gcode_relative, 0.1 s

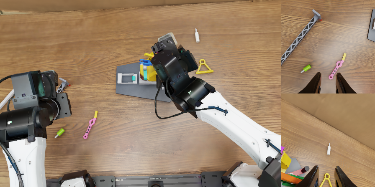R 405 -82 236, 88 -17 -45, 11 -84 53, 21. L 245 287 236, 44 7 -90, 15 -99 0, 19. Camera 34 27 900, 33 2 -94, -4 -100 -4

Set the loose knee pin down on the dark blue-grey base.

T1 G91 G1 X7.9 Y-7.2 Z-4.6 A1.6 B1.9 C-0.6 S20.6
T2 G91 G1 X0.0 Y0.0 Z0.0 A0.0 B0.0 C0.0 S18.0
